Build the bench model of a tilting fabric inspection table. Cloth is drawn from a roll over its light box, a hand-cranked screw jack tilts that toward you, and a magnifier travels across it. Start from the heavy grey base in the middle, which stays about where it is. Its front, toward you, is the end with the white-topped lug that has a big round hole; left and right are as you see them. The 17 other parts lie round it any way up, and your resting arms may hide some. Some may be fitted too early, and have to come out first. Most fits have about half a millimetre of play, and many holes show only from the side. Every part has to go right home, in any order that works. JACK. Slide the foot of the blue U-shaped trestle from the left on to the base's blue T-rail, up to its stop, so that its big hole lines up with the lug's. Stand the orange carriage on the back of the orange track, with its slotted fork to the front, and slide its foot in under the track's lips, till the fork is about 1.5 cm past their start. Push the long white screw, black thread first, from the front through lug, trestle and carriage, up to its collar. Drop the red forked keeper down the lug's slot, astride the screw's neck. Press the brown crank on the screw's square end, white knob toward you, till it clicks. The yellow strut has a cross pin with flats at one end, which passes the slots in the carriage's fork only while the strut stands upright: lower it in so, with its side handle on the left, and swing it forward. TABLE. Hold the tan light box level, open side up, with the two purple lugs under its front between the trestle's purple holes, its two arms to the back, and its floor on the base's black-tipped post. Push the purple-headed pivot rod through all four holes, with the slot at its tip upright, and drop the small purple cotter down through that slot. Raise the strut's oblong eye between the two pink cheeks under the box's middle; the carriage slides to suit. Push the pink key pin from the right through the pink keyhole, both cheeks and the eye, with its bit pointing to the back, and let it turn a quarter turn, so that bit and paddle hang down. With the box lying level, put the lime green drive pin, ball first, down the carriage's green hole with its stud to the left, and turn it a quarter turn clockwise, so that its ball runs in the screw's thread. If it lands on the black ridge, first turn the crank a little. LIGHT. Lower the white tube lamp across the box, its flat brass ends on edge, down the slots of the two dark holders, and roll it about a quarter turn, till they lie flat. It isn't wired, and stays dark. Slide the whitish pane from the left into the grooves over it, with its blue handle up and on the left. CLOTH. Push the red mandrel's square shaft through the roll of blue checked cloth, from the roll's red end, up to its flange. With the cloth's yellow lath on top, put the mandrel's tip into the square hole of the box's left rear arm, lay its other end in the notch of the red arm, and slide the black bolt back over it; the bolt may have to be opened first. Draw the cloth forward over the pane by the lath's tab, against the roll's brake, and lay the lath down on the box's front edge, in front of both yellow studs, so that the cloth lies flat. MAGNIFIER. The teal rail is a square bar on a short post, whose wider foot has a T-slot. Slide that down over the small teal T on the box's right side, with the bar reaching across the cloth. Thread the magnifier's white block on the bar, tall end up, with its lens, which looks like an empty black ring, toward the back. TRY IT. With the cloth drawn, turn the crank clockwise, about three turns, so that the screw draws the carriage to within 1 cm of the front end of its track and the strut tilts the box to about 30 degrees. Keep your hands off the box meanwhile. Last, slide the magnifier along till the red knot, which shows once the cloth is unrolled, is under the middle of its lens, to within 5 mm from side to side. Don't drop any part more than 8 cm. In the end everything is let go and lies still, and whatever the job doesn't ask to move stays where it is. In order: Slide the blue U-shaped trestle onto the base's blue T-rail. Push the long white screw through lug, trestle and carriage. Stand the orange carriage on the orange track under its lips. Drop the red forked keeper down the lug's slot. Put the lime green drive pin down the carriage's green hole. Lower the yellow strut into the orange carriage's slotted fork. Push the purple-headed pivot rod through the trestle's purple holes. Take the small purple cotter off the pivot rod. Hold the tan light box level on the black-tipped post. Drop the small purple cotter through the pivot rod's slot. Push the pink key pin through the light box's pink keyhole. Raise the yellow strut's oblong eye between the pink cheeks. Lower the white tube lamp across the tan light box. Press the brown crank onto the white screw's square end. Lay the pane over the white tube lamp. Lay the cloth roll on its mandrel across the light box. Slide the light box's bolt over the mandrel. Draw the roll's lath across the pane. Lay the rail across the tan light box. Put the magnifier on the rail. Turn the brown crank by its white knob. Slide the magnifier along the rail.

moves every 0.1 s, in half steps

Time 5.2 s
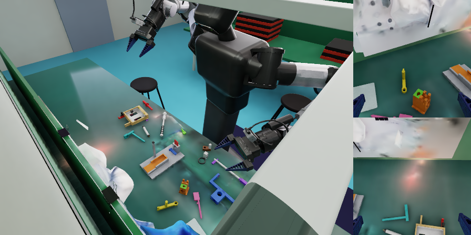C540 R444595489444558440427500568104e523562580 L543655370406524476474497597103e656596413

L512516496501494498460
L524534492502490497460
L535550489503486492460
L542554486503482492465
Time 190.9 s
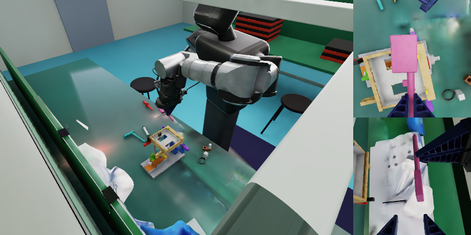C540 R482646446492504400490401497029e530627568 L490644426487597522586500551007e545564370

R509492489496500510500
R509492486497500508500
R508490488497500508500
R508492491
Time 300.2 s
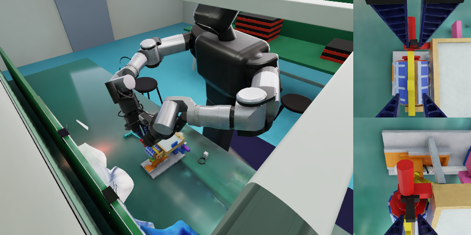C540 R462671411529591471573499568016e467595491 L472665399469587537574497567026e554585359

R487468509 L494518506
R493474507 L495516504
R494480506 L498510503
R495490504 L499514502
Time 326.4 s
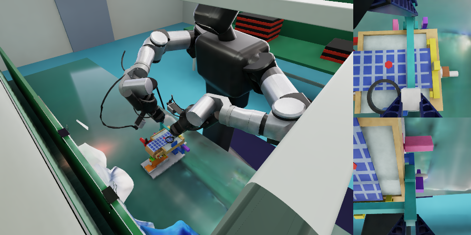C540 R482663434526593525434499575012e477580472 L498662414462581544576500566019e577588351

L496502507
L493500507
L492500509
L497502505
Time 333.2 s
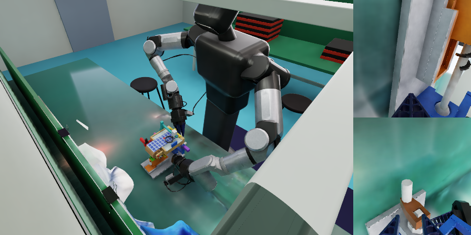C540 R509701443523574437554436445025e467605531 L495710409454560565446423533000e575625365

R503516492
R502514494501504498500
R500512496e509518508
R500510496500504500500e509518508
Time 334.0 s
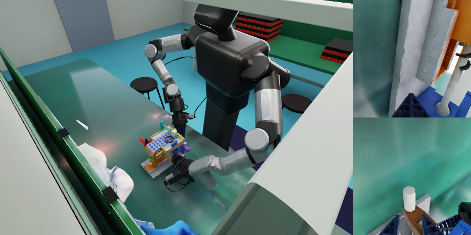C540 R510705441522574436551436443025e469610531 L495710409454560565446423533000e575625365

hold
hold
hold
R502514489498500499500 L500504500
R505524482498500496500 L500506500
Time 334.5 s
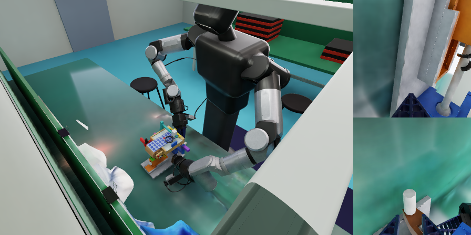C540 R510707439522573436550435443025e470612530 L495710408454560565446423533000e574625365

R504520486 L499504502
R502516489 L499504502
R506514487 L499504502
R505514489 L499504502
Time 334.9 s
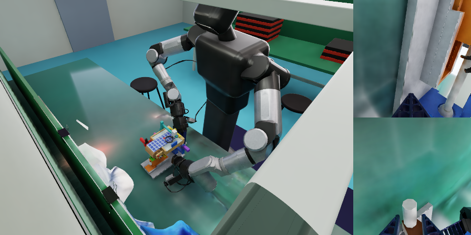C540 R511710437523573435550434443026e471615528 L495711408454560565446423534000e574626366

R501512491
R502510494 L499502502
R503506495
R501502498498500499474 L501506503
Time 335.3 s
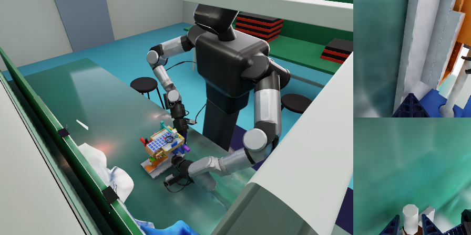C540 R512711435523573435550434444019e472617526 L495711408454560566446423533000e574626366

R500500500498500499474 L502510501
R499502502500500500487 L503512499
R497502501502500501487 L506516499499496497500
R497502501500500500487 L506516499
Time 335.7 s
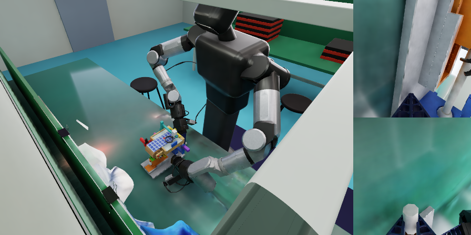C540 R511711435523572435550434444013e472617527 L494711409454559566446422532000e573627367

L508516498
L508516498
L508516498
L508516498
L508516498
L508516498
L508516498
L508516498
L508516498
L508516498
L509516496
L509516496
R504496493 L508516498
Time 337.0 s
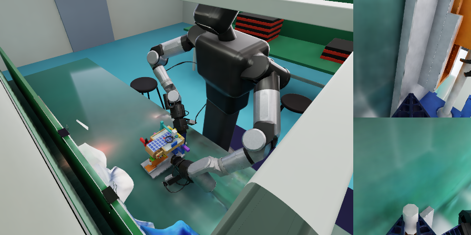C540 R511712435523572435549434444014e472617526 L494711409453559566446422532000e573627367

R510492485 L508516498
R515488481 L509516496
R515484481 L509516496
R513478483 L509516496
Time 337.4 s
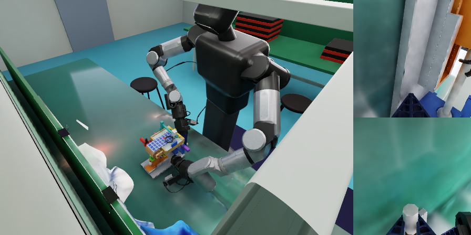C540 R514710433523573435549434443013e471617524 L494711409453559566446422532000e573627367

R513474483 L509516496
R510472485 L509516496
R508472488 L509516496
R502472494 L509516496
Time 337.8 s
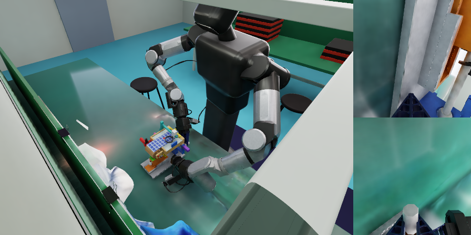C540 R515705431523572435549434443014e470615522 L494711409453559566446422532000e573627367

R499472497 L509516496
R496474502 L509516496
R493476503 L509516496
R491478506 L509516496
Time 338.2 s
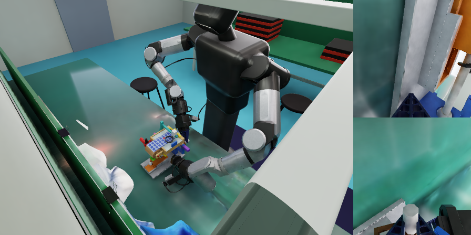C540 R515700432524572435549433444014e468611522 L494711409453559566446422532000e573627367

R489480510 L509516496
R487482513 L509516496
R486486515 L509516496
R484490514 L509516496
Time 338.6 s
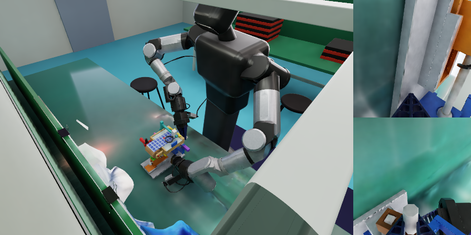C540 R512698434523572435549433444014e467607526 L494711409453559566446422532000e573627367

R483494515 L509516496
R483498515 L509516496
R483502515 L509516496
R487506513 L509516496
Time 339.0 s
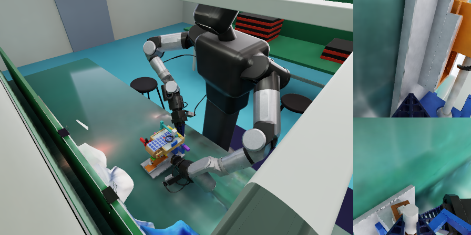C540 R509698438523572435549434444014e467605530 L494711409453559566446422532000e573627367

R489506510 L509516496
R491504506 L509516496
R495502504 L509516496
R496502502 L509516496
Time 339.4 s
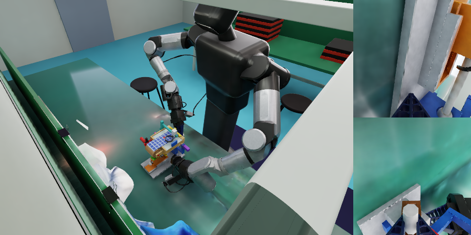C540 R508699440523572435549434444014e468605532 L494711409453559566446422532000e573627367

R496504502 L509516496
R493508503 L509516496
R492508505 L509516496
R495506504 L509516496
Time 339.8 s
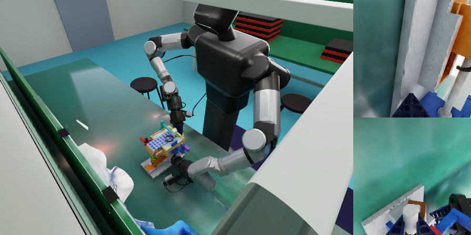C540 R507700440524572435549433444014e468606532 L494711409453559566446422532000e573627367

R496502502 L509516496
L509516496
L509516496
L509516496
L509516496
L509516496
L509516496
L509516496
L509516496
L509516496
L509516496
L509516496
L509516496
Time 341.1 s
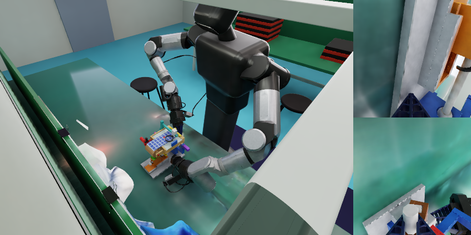C540 R507701441523572435549433444013e468607533 L494711409453559566446422532000e573627367

R497510501 L509516496
R495520504 L509516496
R496526502 L509516496
R498526499 L509516496
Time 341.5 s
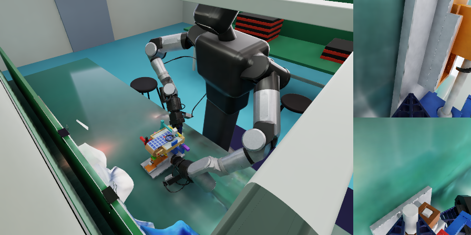C540 R506704441523572435549434444013e470609533 L494711409453559566446422532000e573627367

R502524497 L509516496
R504522493 L509516496
R509522489 L509516496
R510520488 L509516496
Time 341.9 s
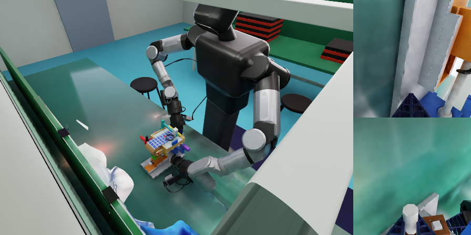C540 R507709440523572435549434444013e471613532 L494711409453559566446422532000e573627367

R512516484 L509516496
R513514483 L509516496
R516510482 L509516496
R517506480 L509516496
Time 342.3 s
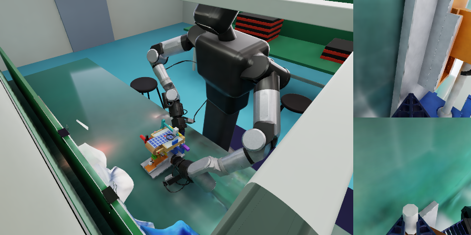C540 R509711437523572435549434444013e472616529 L494711409453559566446422532000e573627367

R518502479 L509516496
R518498479 L509516496
R518492479 L509516496
R518486479 L509516496
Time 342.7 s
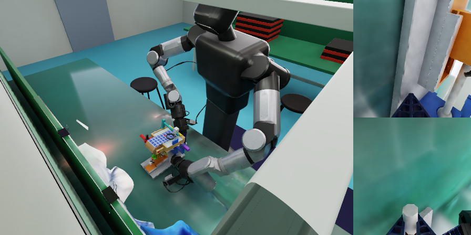C540 R512711434522573435549434443013e472617525 L494711409453559566446422532000e573627367

R519480477 L509516496
R518476479 L509516496
R516472482 L509516496
R513468483 L509516496
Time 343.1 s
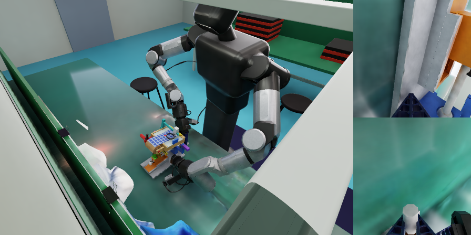C540 R514708432523573435549434443013e470616523 L493711409453559566447422532000e573627367

R510468488 L510516495
R504470493 L510516495
R501472498 L510516495
R499474502 L510516495
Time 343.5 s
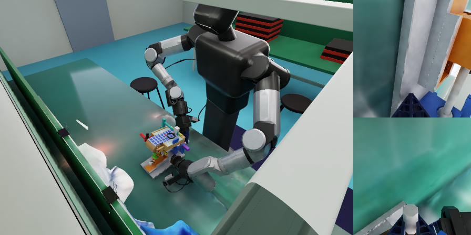C540 R515702431523572435549434443013e469612522 L493711409453559566447422532000e573627367

R495476504 L510516495
R493478507 L510516495
R491482511 L510516495
R488484511 L510516495
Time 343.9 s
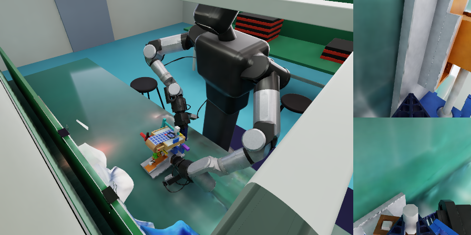C540 R513698433523572435549434444013e467608525 L493711409453559566447422532000e573627367

R486488515 L510516495
R486492515 L510516495
R486498515 L510516495
R486502515 L510516495
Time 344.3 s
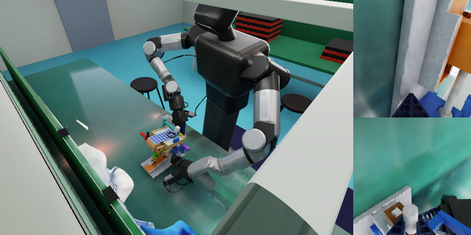C540 R510697437523572435549434444013e467606529 L493711409453559566447422532000e573627367

R492502509 L510516495
R493504507 L510516495
R493506507 L510516495
R493508507 L510516495
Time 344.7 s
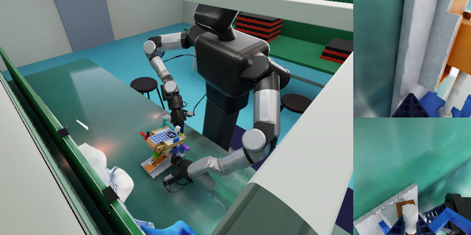C540 R508698439523572435549434444013e467605531 L493711409453559566447422532000e573627367

R498504503 L510516495
R499504502 L510516495
R498506503 L510516495
R497508505 L510516495
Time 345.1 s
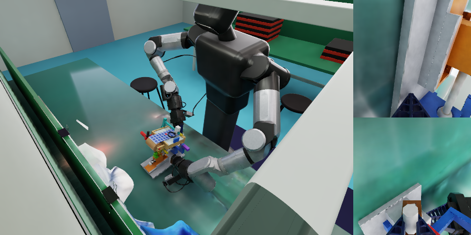C540 R507699440523572435549434444013e468606532 L493711409453559566447422532000e573627367

R498510503 L510516495
R499506502 L510516495
L510516495
L510516495
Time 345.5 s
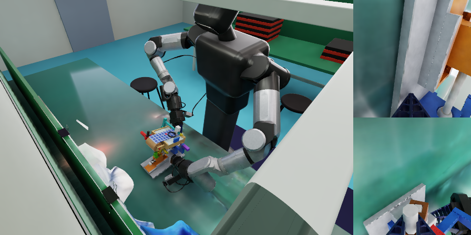C540 R506701441523572435549434444013e468606533 L493711409453559566447422532000e573627367

L510516495
L510516495
L510516495
L510516495
L510516495
L510516495
L510516495
L510516495
L510516495
L510516495
L510516495
R499510502 L510516495
R497520505 L510516495
R495524504 L510516495
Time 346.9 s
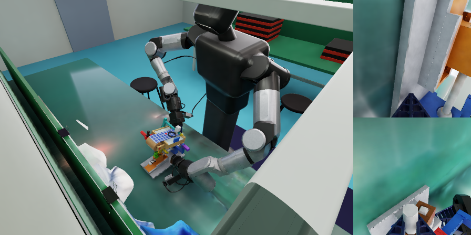C540 R506702441523572435550434444013e469608534 L493711409453559566447422532000e573627367

R500524500 L510516495
R502524497 L510516495
R504522493 L510516495
R508520491 L510516495
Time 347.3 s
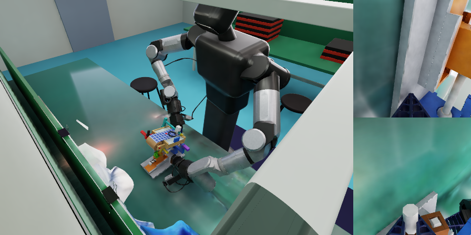C540 R506708441523572435549434444013e471612533 L493711409453559566447422532000e573627367

R509518489 L510516495
R511516486 L510516495
R512512484 L510516495
R515508484 L510516495
